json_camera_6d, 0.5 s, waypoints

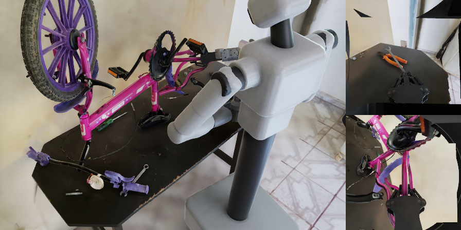R 90 -260 1384, -98 10 16, -13 -98 -16, 18. L 345 -114 1561, 25 -40 88, 97 17 -19, 17. Camera 1012, 0 -74 -67
{"right": {"position": [0.090, -0.260, 1.384], "rotation": [-0.142, 0.176, -0.974, -0.128, -0.979, -0.158], "gripper": 0.018}, "left": {"position": [0.345, -0.114, 1.561], "rotation": [0.076, -0.901, -0.428, 0.966, 0.173, -0.193], "gripper": 0.017}}

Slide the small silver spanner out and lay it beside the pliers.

{"right": {"position": [0.091, -0.258, 1.382], "rotation": [-0.138, 0.175, -0.975, -0.136, -0.978, -0.157], "gripper": 0.000}, "left": {"position": [0.326, -0.125, 1.576], "rotation": [0.064, -0.953, -0.296, 0.984, 0.109, -0.138], "gripper": 0.000}}
